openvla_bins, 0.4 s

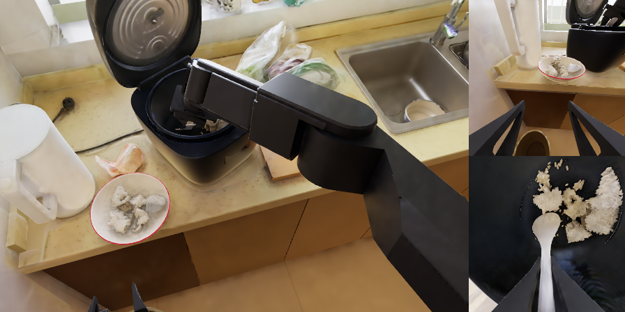R -106 -76 804, -28 44 85, 95 25 18, 15. L -227 268 643, -33 -62 71, 94 -28 19, 70. Camera 773, 0 -56 -83

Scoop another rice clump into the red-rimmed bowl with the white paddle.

133 126 127 115 127 129 0 128 128 128 128 128 128 180
